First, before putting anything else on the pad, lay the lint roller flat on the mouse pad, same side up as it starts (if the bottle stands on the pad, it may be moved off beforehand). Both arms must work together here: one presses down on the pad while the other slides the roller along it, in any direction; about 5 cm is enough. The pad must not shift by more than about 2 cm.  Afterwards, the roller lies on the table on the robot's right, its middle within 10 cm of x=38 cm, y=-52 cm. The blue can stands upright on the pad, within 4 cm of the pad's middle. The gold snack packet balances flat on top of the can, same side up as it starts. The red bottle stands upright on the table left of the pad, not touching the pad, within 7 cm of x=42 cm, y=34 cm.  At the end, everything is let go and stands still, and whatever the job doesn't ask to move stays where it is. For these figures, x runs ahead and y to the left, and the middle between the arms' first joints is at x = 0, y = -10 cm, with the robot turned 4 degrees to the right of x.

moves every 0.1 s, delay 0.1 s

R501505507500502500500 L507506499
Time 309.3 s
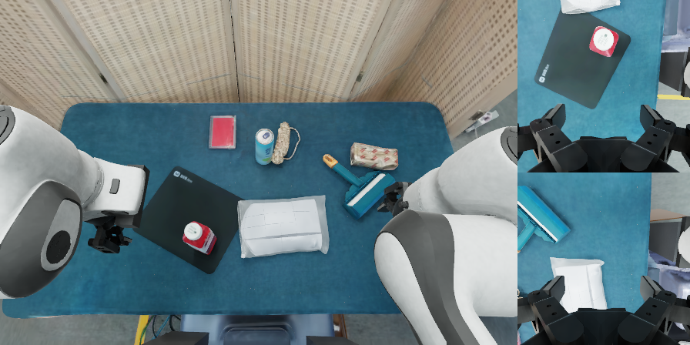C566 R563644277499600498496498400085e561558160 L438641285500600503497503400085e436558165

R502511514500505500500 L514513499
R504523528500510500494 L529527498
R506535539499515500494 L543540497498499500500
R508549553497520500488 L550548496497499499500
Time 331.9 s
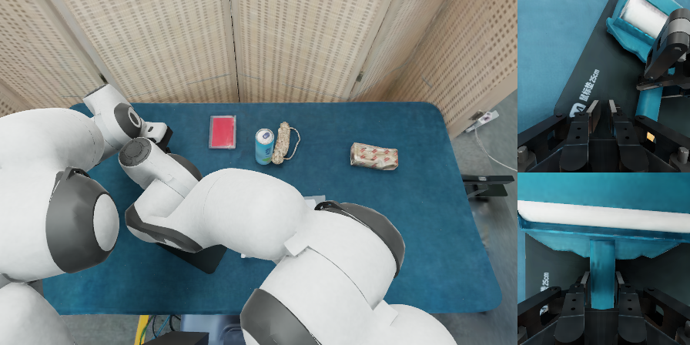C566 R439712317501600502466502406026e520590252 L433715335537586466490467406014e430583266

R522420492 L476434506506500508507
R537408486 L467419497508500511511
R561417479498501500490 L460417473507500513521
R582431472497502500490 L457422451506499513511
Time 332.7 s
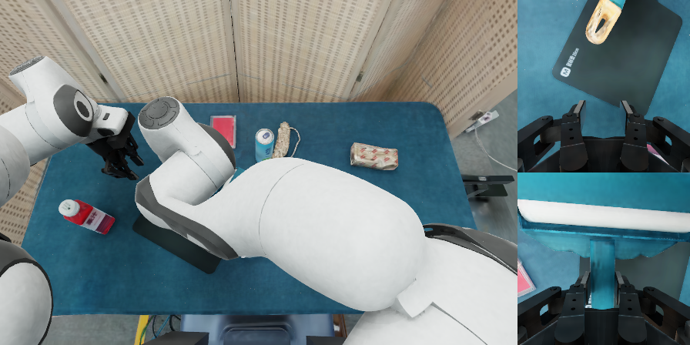C566 R465681318501600502459502409026e537567238 L415681326524595480494481402041e431561239

R603492463500504500490 L461453418507499511519
R600492463500504500490 L461452420508498511511
R599491463500504501490 L461452421509498511519
R598491463500504501490 L461452422509497511510
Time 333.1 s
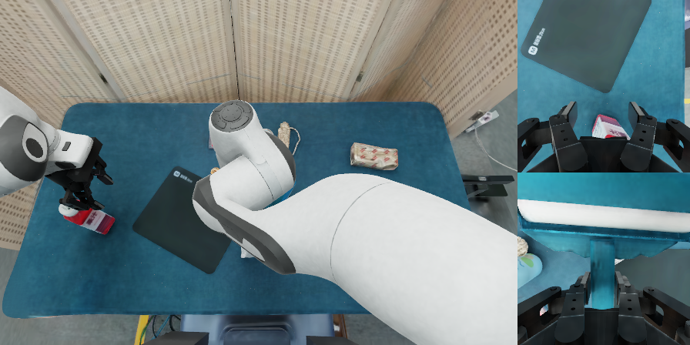C566 R494681315502600501453501412026e547558228 L404668304516598486495487401060e430552213

R598491464501504501490 L461453423509497511518
R597491464501504501490 L462455424509497511509
R595492464501504501490 L467460431507497510514
R593492464501504501490 L472465439506498509506
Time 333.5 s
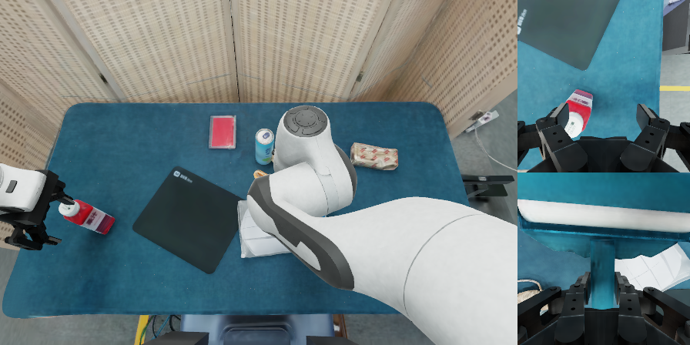C566 R523681312502600500448501415026e555554218 L393656284508600495497496400078e433552185

R590493465501504501490 L479474453504499507507
R588494465501504501490 L484482465502499506500
R587495466501504502490 L488490476500500505500
R586496466501504502490 L491496483498500504500
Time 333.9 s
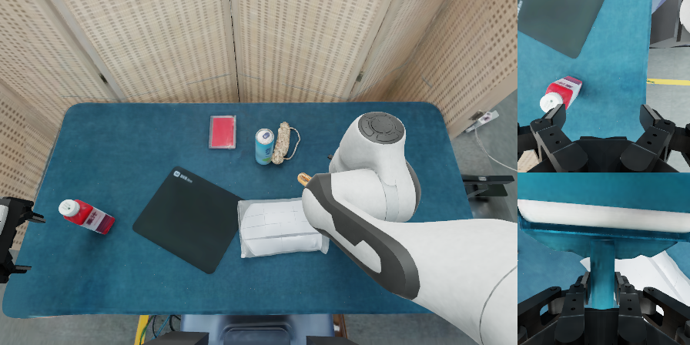C566 R552680308502600500443502418026e560551211 L388648273503600502498502400085e439557167

R585502467501504501490 L492498487497500504500
R583508468501504501490 L491498488497500503500
R571519471501503500490 L491497489497500504500
R560529473501502500490 L491497489497500504500
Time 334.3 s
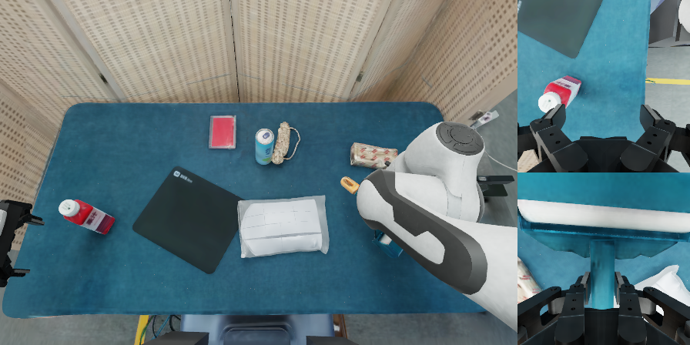C566 R581681304501600501437501422026e565551209 L388648272503600502498502400085e439558166

R542541478 L492497491498499503500
R530549482 L495496493
R517556486 L497496496
R509558488 L499497498
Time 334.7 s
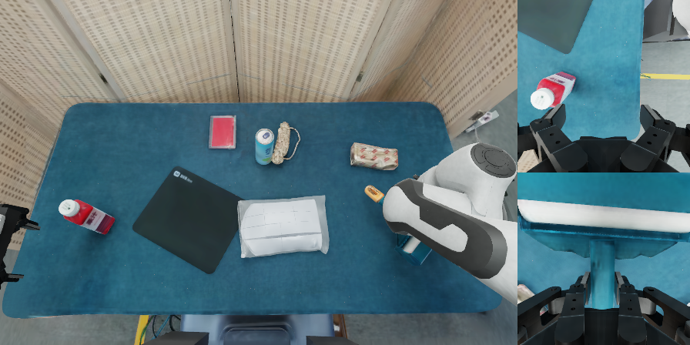C566 R597691301502600502435503424026e568553215 L386648269500600500497500400085e440558165

R502554490
R499548491
R497533492
R496521495
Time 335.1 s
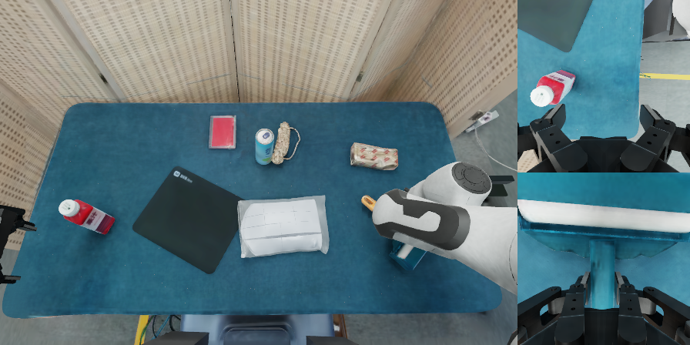C566 R599707299503600501435503424026e570558229 L386647269500600500498500400085e440559164

R496511496
R497506496
R497505496
R497507496
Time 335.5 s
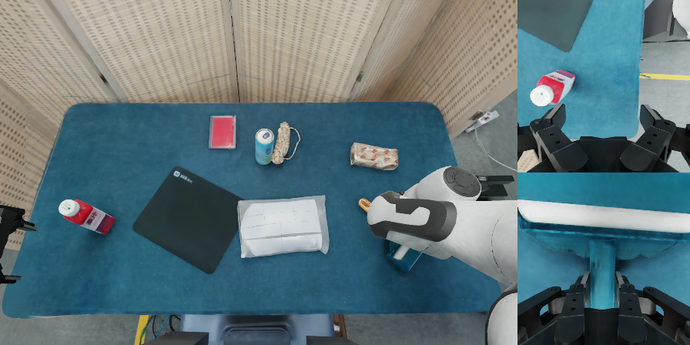C566 R599712299503600500435502424026e571560234 L386647269500600500499500400085e440559164

R497507496
R496507495
R497506495
R497505495
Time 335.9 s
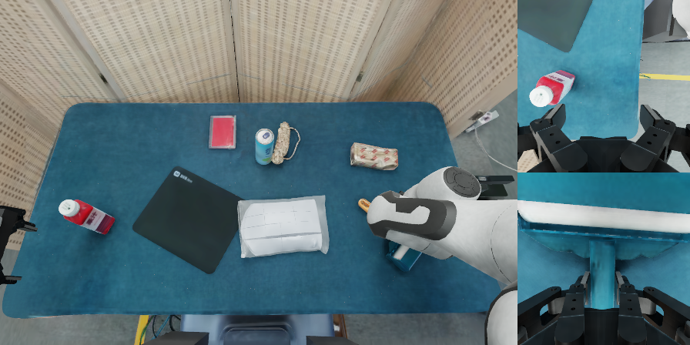C566 R599712299502600501435502424026e571560235 L386647269500600500499500400085e440559164

R497504495
R497504495
R497504495
R497504495
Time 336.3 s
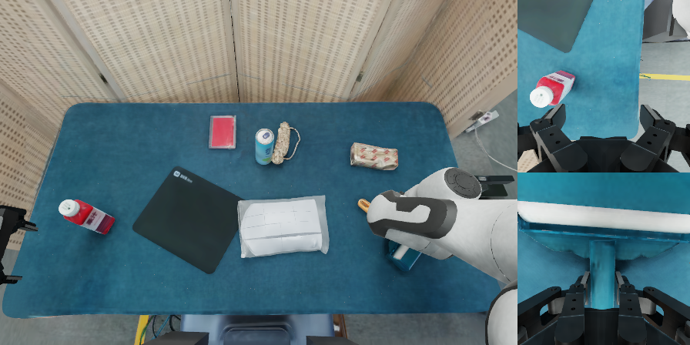C566 R599713299501600501436502423026e571561235 L387647269500600500498500400085e440559164

R497503495
R497503495
R499502497
R500501498
R500501498500500500534
R500501498500500500534
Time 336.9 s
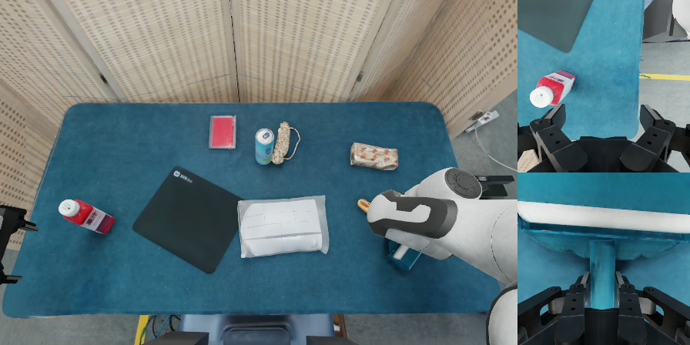C566 R599713299501600501436502423026e571561235 L387647269500600500498500400085e440559164

R500501498500500500534
R500500498500500500527
R499500497499500501516
R499498498
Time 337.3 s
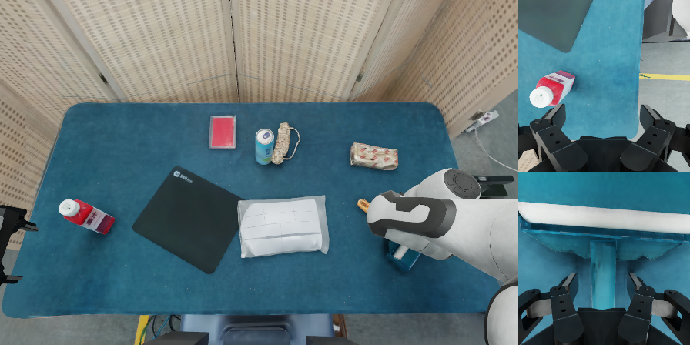C566 R599713300502600502436502423058e572561235 L387647269500600500498500400085e440559164

R499498498
R499498498
R499498498
R498498498
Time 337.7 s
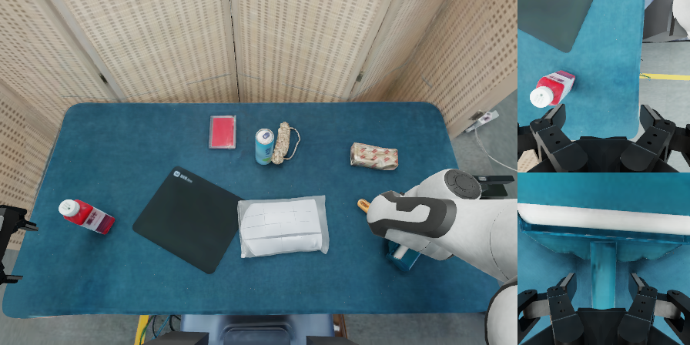C566 R599713299502600501436502423060e572561235 L387647269500600500498500400085e440558164

R498498499
R499497500
R499497500
R500489500
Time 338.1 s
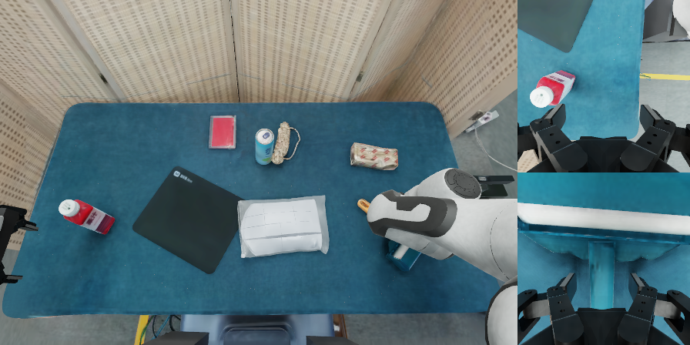C566 R599713299501600501436501423060e572561235 L387647269500600500498500400085e440558164

R500480499
R499461499
R499445499
R489430505
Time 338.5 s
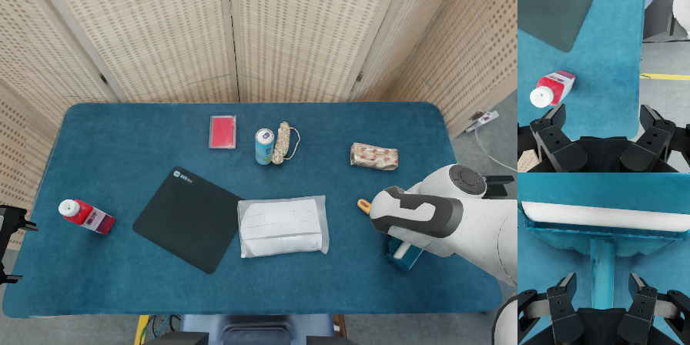C566 R599709300500600500436500423060e571559231 L387647269500600500498500400085e440558164

R477422511
R458430522501499498505
R445442530501498497505
R435460537501497497507
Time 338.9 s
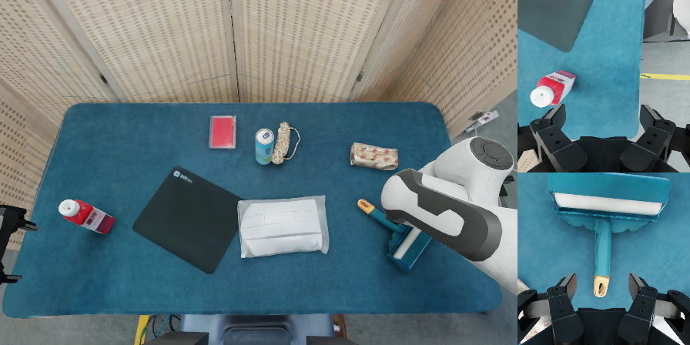C566 R592687305498600501437500422062e567553216 L386647269500600500498500400085e440558164

R432475541500498497500
R433486543499498497505
R434492545498498497500
R436496549498498497506
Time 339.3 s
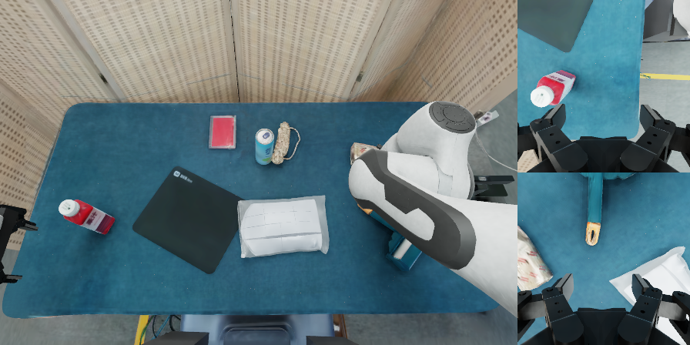C566 R569676315498600503441501419068e563552213 L386647269500600500498500400085e440558164

R436499552498499497500
R436500554498499497506
R436500555499499497500
R436499555499499496506
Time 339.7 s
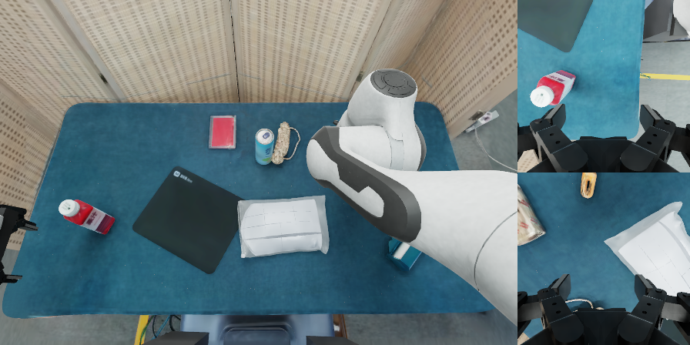C566 R547672328498600502444500417074e559554222 L386647269500600500498500400085e440558164

R436499555499499496500
R436499555499499496505
R437501556500500496500
R445504552500500496500
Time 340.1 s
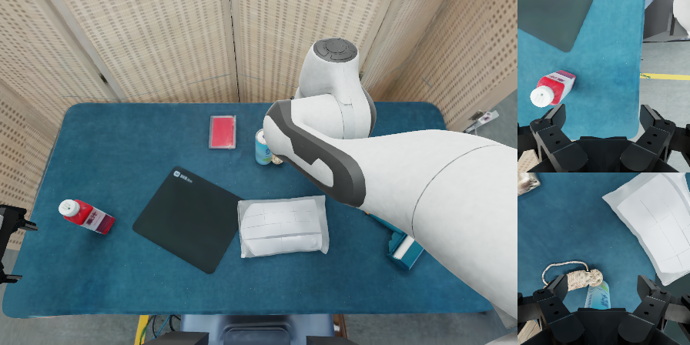C566 R525669340497600501447499415079e554559233 L386647269500600500498500400085e440558164

R452507547500500495500
R465511539500500495500
R475512533500501495500
R484513525501501495500
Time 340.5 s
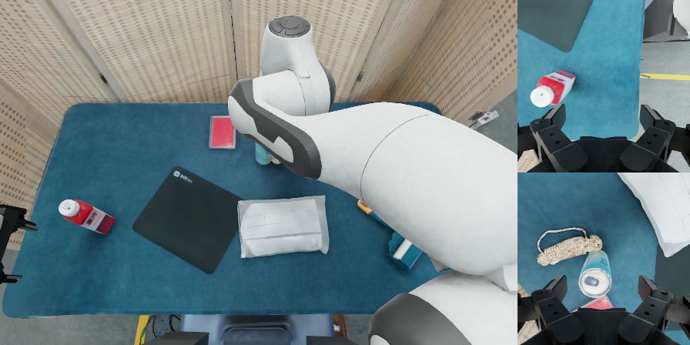C566 R509669351497600500450499414080e549566243 L386647269500600500498500400085e440558164

R490513520501501495500
R495512515501502495500
R498512511501502495500
R500510509502502495500
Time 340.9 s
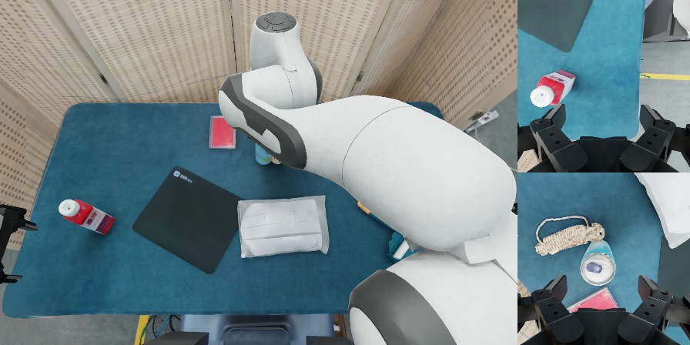C566 R504671355497600500451498413080e547570248 L386647269500600500498500400085e440558164

R501508507502502495500
R501507506502502495500
R501506506502503495500
R501506506502503496500
R501506506502502496500
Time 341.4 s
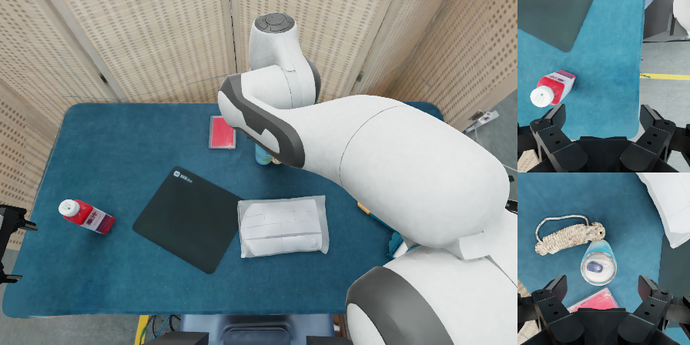C566 R504671355497600500450498413080e546571249 L386647269500600500498500400085e440558164

R501506506502502496500
R500505506501501498500
R500503505
R501501504
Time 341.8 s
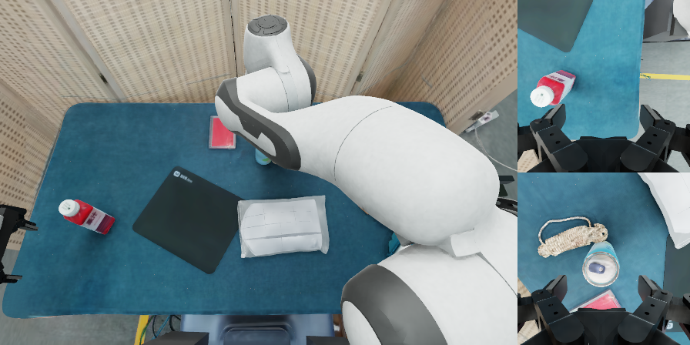C566 R504673356501600501449501414080e546572249 L386647269500600500498500400085e440558164

R502500502
hold
hold
hold
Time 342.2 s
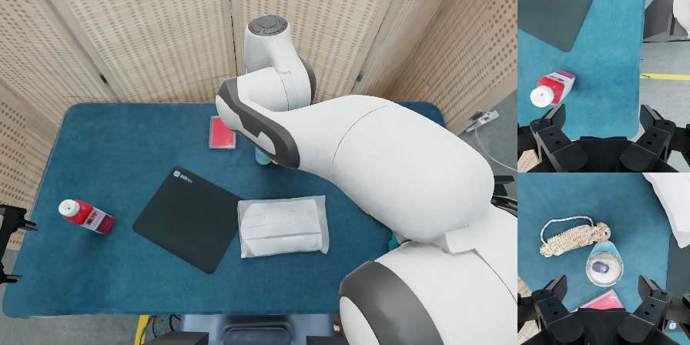C566 R504673357501600501449501414080e545573250 L386647269500600500498500400085e440558164

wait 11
R501506498
R501513498
R502525497
R502534497
R502539498
R502540499
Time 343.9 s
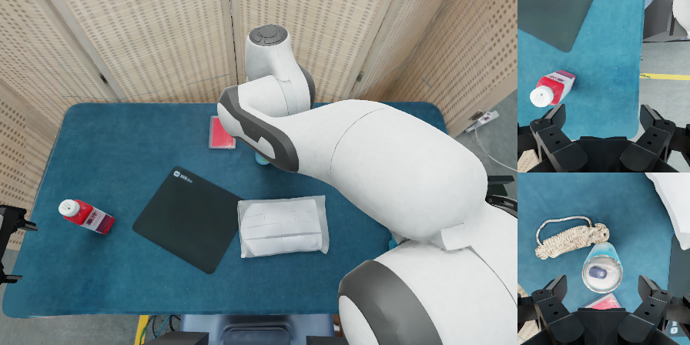C566 R505678356500600501449501414080e545573250 L386647269500600500498500400085e440558164

R502532501
R501523502
R501516502
R500512503
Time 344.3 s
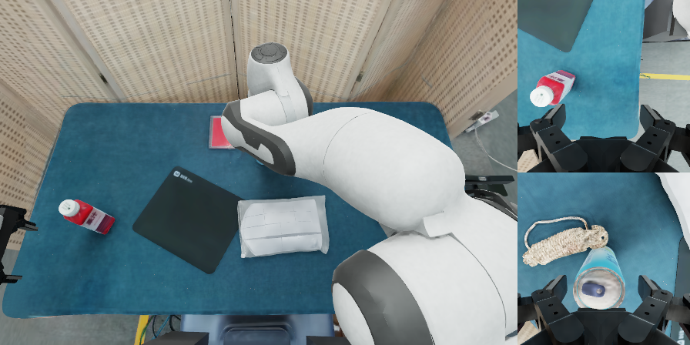C566 R505687355500600501449501414080e545576253 L386647269500600500498500400085e440558164

R501509503
R501507503
R501506502
R501506502
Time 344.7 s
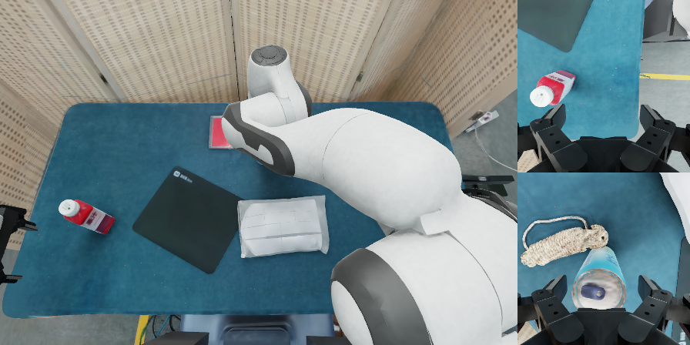C566 R505688355500600501449501414080e544576253 L386647269500600500498500400085e440558164

R501506502
R501505502
R500504502500500499460
R500502502500500499460
R500500502500501500460
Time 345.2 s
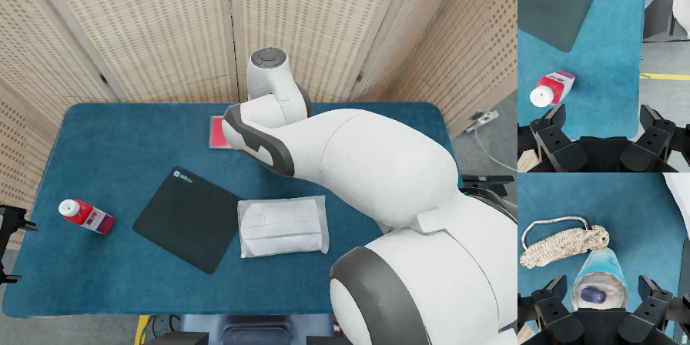C566 R505690355501600501449501414073e544577254 L386647269500600500498500400085e440558164

R499499502500501500460
R499499502500501500460
R499499502500501500460
R499499502500501500460
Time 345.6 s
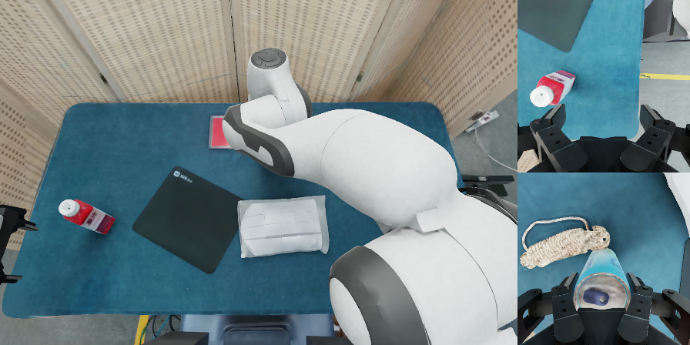C566 R506690355501600501449501414053e544577254 L386647269500600500498500400085e440558164

R499499502
R499499502
R499499501
hold
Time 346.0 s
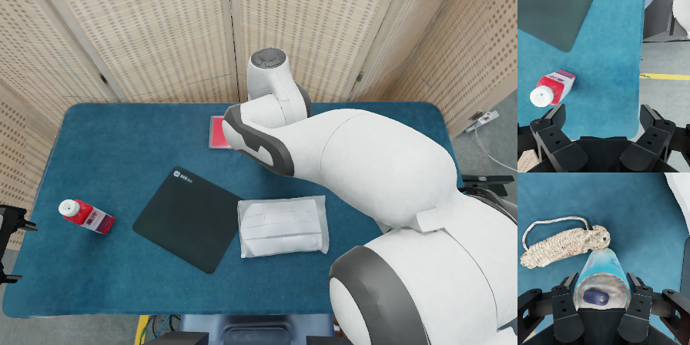C566 R505690356501600501449501414053e544577254 L386647269500600500498500400085e440558164

R499492500
R499485500
R499474499
R499464498
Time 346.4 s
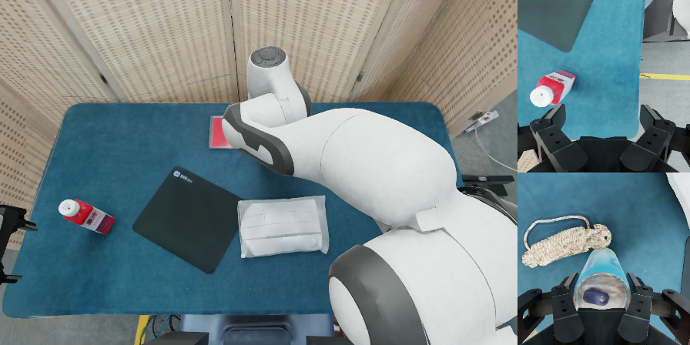C566 R505689356501600501449502414053e544577254 L386647269500600500498500400085e440558164

R500461496
R500461494
R500468492
R500475491
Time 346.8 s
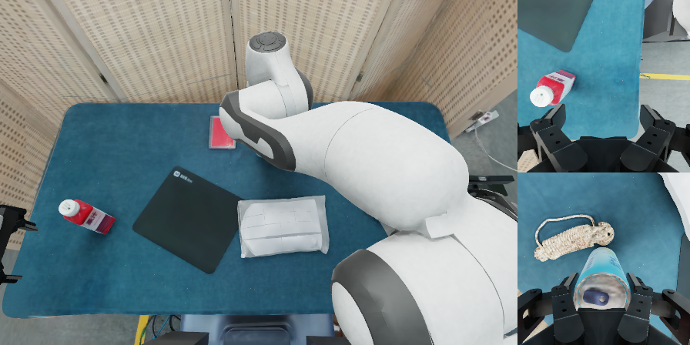C566 R505681358501600502448502414053e545576253 L386647269500600500498500400085e440558164

R500483490
R500488491
R500490491
R500490491
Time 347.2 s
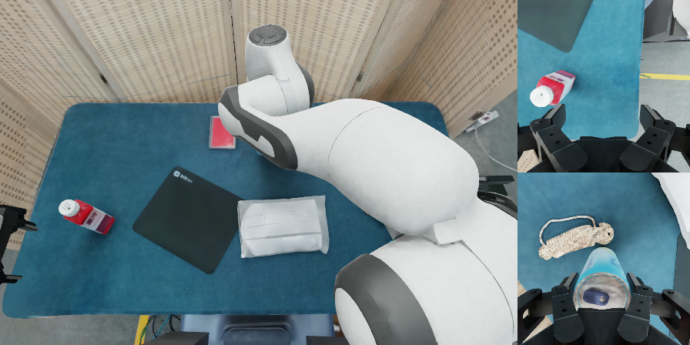C566 R505678358501600502448502414053e545574251 L386647269500600500498500400085e440558164

R499490491
R499490491
R500490492
R500492493
R501496494
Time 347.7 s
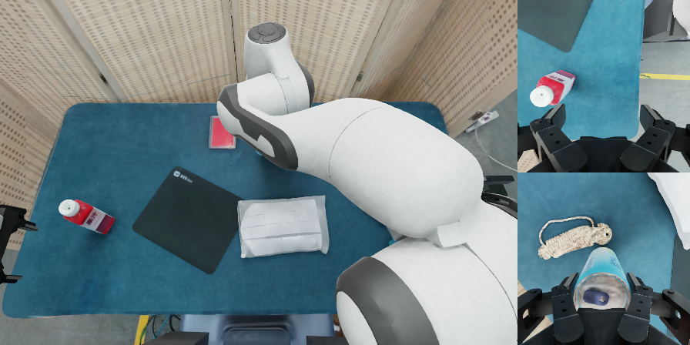C566 R505676357502600501449502414053e545574251 L386647269500600500498500400085e440558164

R501500495
R501503496
R500503498
R500502500
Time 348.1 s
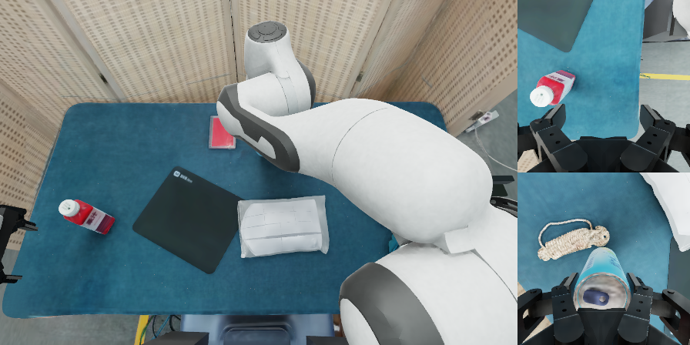C566 R505676355502600501449502414053e545572250 L386647269500600500498500400085e440558164

R499501502
R499500503
R499499503
R499500503
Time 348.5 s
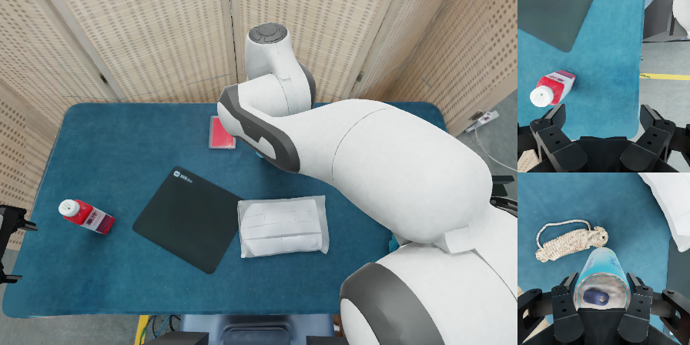C566 R505676355501600501448501414053e545572250 L386647269500600500498500400085e440558164

R499500502
hold
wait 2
R493500495500498500490
R487500490500496500490
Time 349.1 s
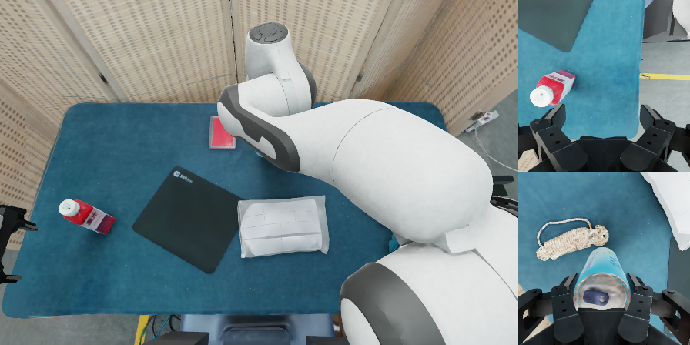C566 R505676355501600501448501414053e545572249 L386647269500600500498500400085e440558164

R473501478500493500490
R463500468500491500490
R451500456501488499490
R443499448501486498490
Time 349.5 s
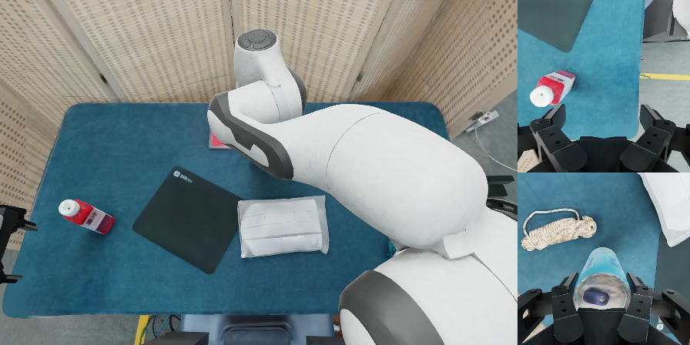C566 R497677350499600501454500411053e544571248 L386647269500600500498500400085e440558164

R439498443501485498490
R440498442501485497490
R442499444502487497490
R444500447502488497490
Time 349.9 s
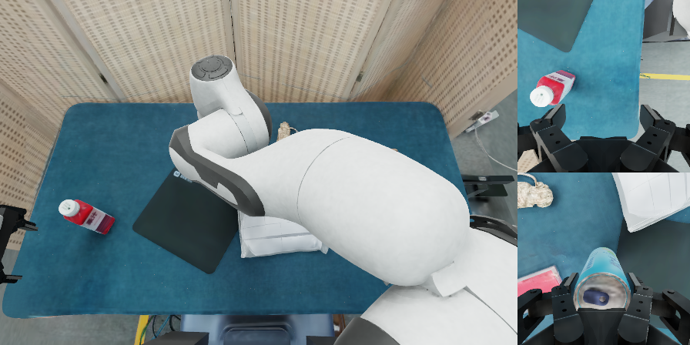C566 R476676332498600499468498405053e540568242 L386647269500600500498500400085e440558164

R445502449503489496490
R445504450503489496490
R451511456503488497490
R456516462503487497490
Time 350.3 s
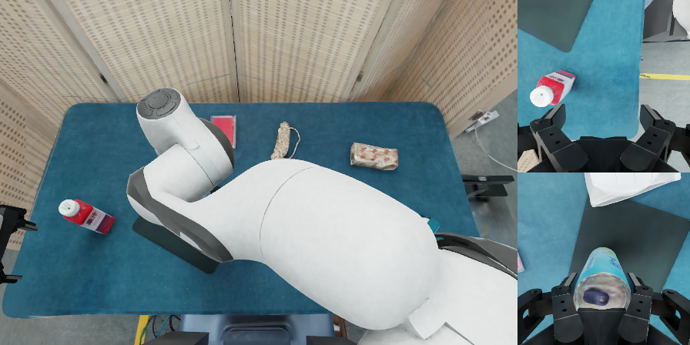C566 R457677314498600499482498402053e535566237 L386647269500600500498500400085e440558164

R475523479503491497490
R489529493503496497490
R499528505503499497490
R502524509502501497490
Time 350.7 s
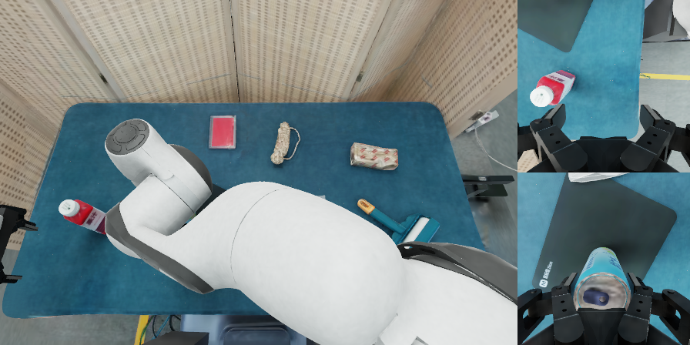C566 R448682304498600499492499400053e532567236 L386647269500600500498500400085e440558164

R502519509502501498490
R501514508503501498490
R500512508503501498490
R500512507503501498490
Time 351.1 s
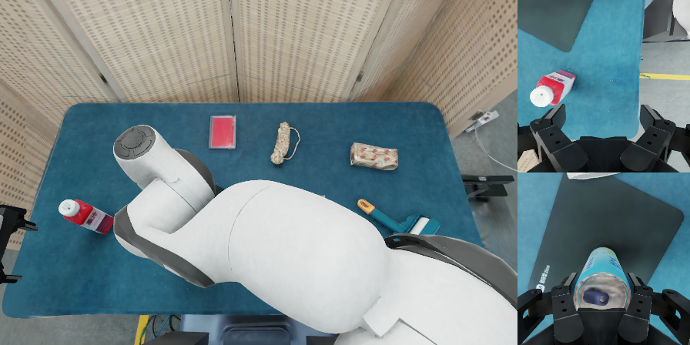C566 R449686305498600499492499400053e531569238 L386647269500600500498500400085e440558164

R501513506502501497490
R501515506502501497490
R501513506502501497490
R500510507503501498490
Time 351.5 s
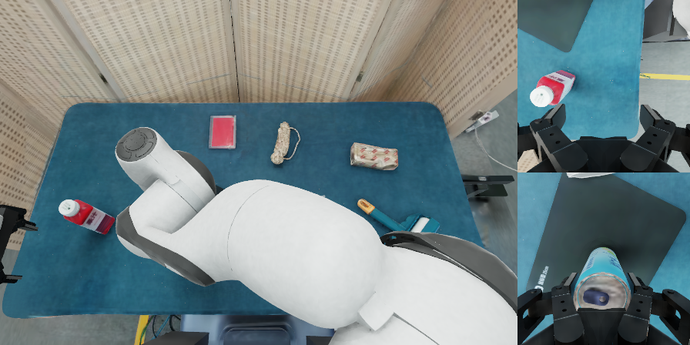C566 R449688305498600499492499400053e531569238 L386647269500600500498500400085e440558164

R500508507503501498490
R500506506503501498490
R501506506502501497490
R501506506502501497490
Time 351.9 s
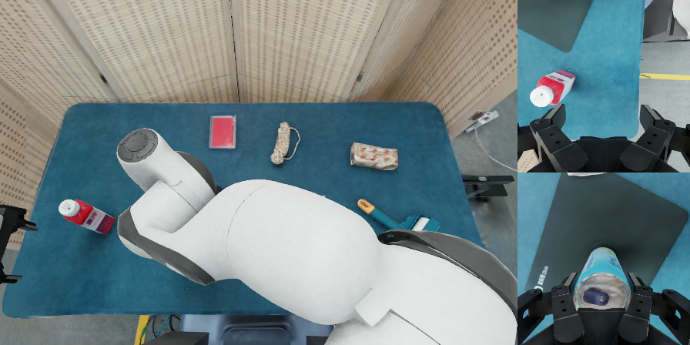C566 R449689305498600500492499400053e530570239 L386647269500600500498500400085e440558164

R500506505502501498490
R498504504
R498503503
R498503504
